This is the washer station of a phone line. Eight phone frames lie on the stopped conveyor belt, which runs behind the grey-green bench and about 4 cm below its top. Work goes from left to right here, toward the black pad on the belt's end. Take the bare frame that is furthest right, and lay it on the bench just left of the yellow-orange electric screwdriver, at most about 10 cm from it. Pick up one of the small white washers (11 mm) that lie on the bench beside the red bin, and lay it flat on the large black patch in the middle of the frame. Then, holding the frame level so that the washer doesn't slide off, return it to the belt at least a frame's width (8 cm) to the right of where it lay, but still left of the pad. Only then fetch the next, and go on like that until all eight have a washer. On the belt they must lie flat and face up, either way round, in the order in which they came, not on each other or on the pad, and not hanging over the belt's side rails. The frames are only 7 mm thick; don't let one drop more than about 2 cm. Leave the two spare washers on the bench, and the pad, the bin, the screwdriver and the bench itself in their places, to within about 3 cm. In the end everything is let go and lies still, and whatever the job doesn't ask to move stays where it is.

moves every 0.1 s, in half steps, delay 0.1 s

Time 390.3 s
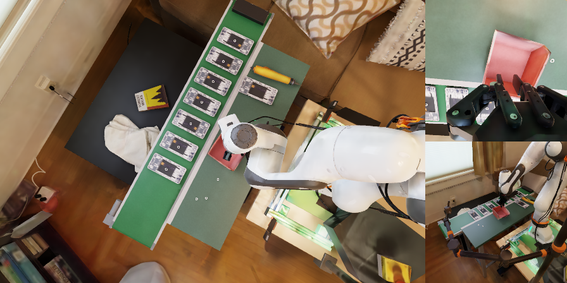C584 R523752270498600501461500408027e606607248

R475496410498504495500
R483498426498504495500
R482504424499504493500
R480508423499504493500
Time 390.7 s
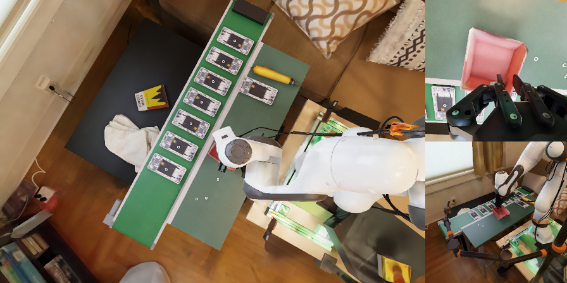C584 R518751259497600500462499408027e605607247

R474510413499504493500
R482510428499504493500
R479512426499504493500
R478514424499504493500
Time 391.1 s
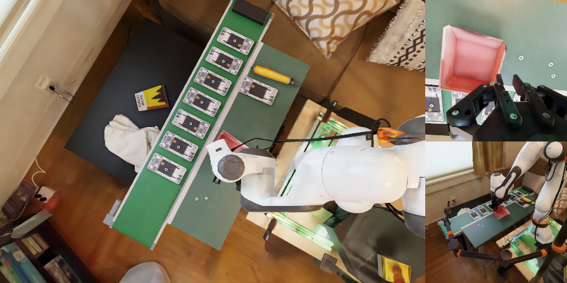C584 R513752249497600500462499408027e601608245

R471516414501504494500
R481514430501504494500
R480520429501504494500
R477524430502504495500
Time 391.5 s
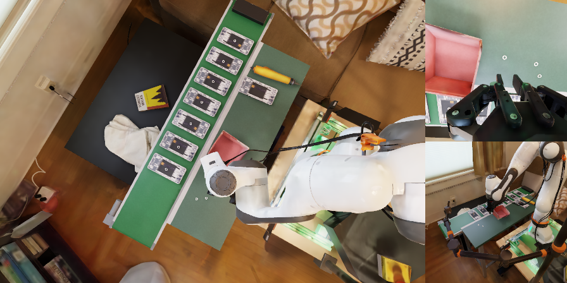C584 R508754238498600499461498408027e595609244

R471528423502504495500
R479524440504502495500
R477534439504502495500
R475542440
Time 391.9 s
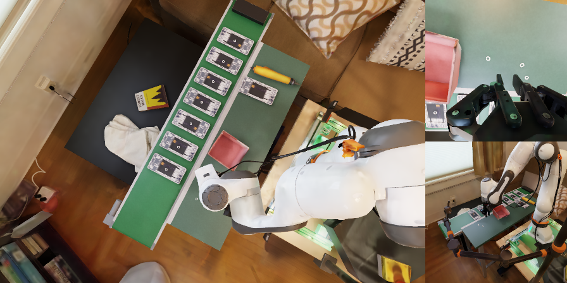C584 R505756229499600498461498408027e589610243

R469548433
R476542447
R483552459
R489556475
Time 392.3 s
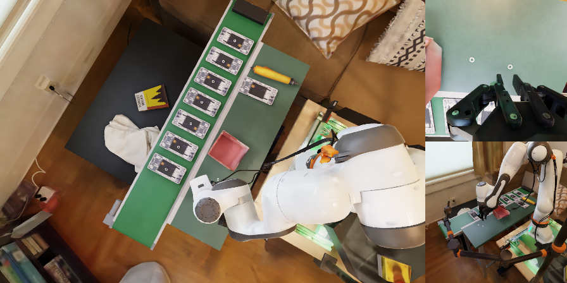C584 R500761220500600499461499408027e581614242

R494556484
R497554488
R497546492
R498536495
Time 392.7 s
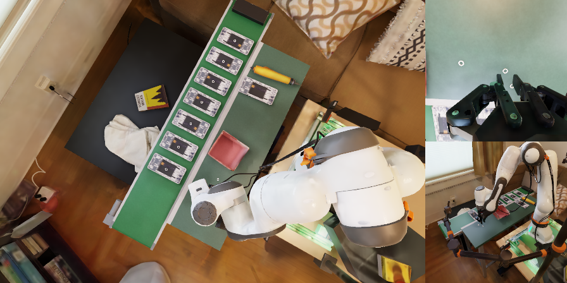C584 R499768216500600498460498408027e573617241

R499528497
R500520500
R501518503
R502518505
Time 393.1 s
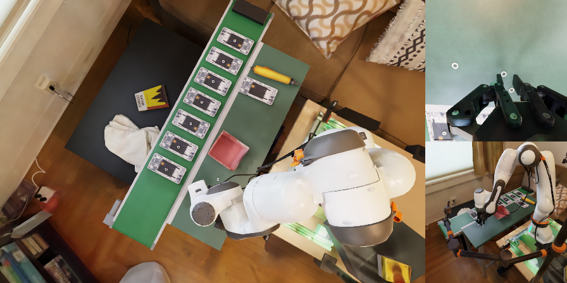C584 R498773214501600498460498408027e568620241

R504516506
R505516504
R505514504
R505510504
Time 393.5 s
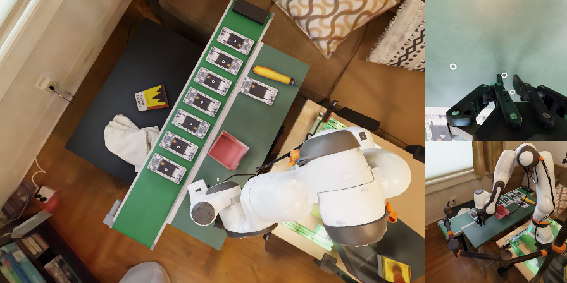C584 R498775214501600498460498408027e567621241

R505506504
R505504504
R506502507
R506502505
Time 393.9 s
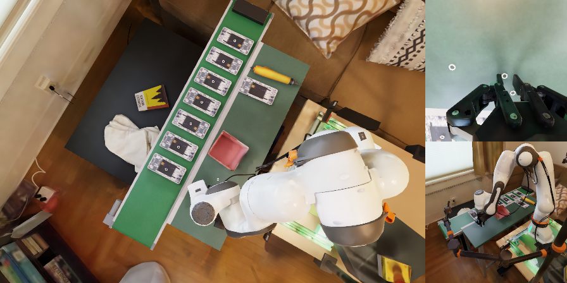C584 R498776214500600498460499408027e566622240

R505500502
R505500502
R505500502
R505500504
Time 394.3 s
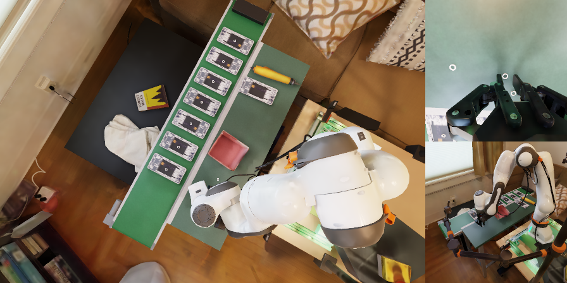C584 R498777215500600500460500408027e566622240

R505500502
R505500502
R505500502
R504498502
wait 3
R497502501500500500495
R496508500500500500495
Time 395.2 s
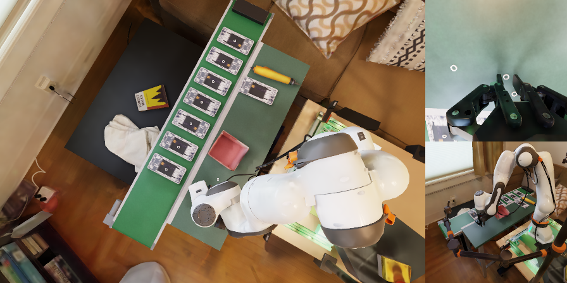C584 R498777215500600500460500408026e566622240

R494508499
R494510499
R494512499
R494514499
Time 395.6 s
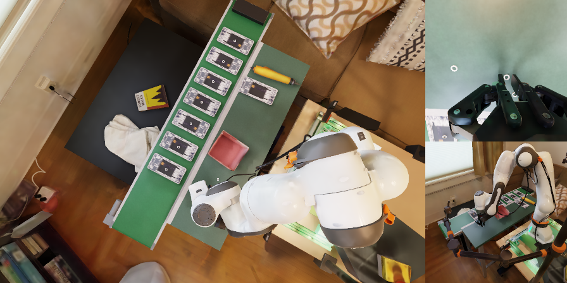C584 R498777215501600500460501408022e566622240

R492514499
R491514496
R489512495
R487510494
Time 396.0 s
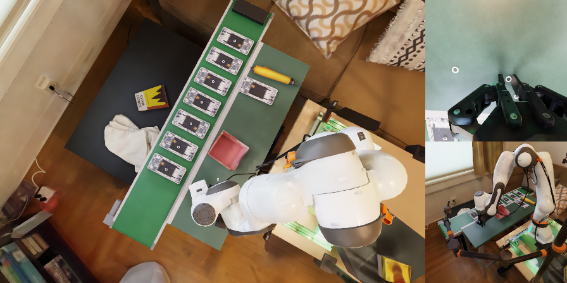C584 R499778216501600501460501408022e565623240

R487510494
R485510493
R487512494
R489510495
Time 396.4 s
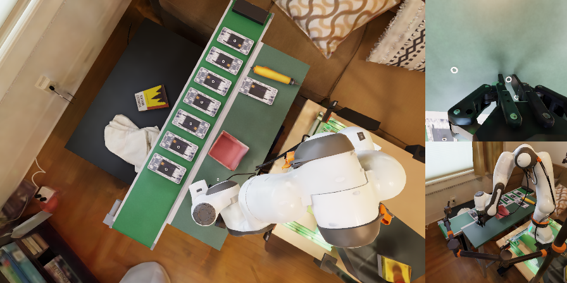C584 R499779216501600501460501408022e565623239

R493512497
R496514498
R498514499
R498516499
R500500500
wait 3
R500500500500500500478
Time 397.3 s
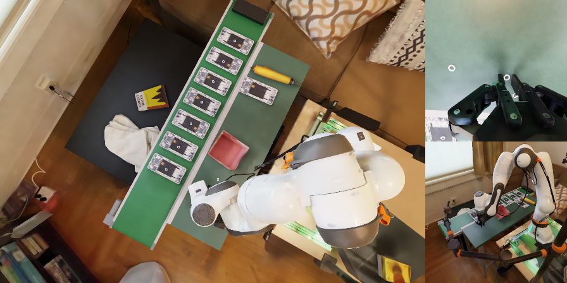C584 R498779215500600501460501408022e564623239

R500500500500500500478
R500500500500500500482
R502500501500500500491
R500500500500500500491
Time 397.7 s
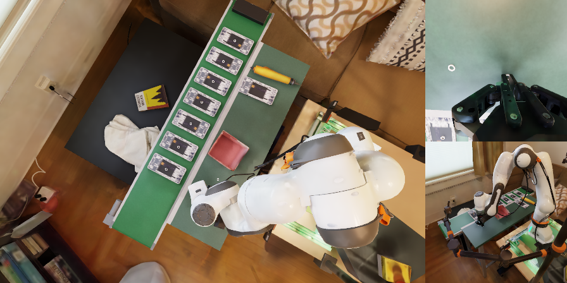C584 R497779215500600501460500408010e565623239

R500500500500500500491
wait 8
R500484500
R500468500
R502450501
R504432502
R519402522
R531378543
R546386567
